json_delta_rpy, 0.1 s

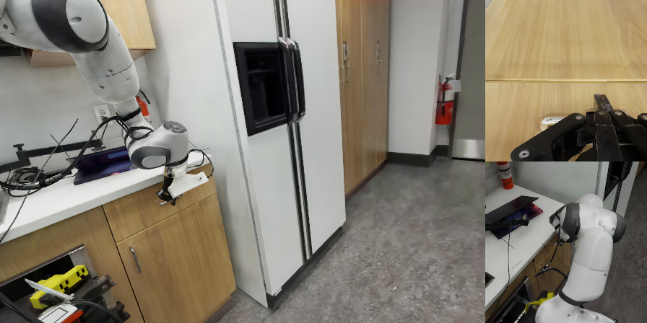R 518 399 82, 1 50 -87, -100 0 -1, 0. Camera 185 -437 458, 62 73 -29, 72 -68 -15

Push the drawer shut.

{"arm": {"position": {"x": 0.2, "y": -0.2, "z": -0.4}}}
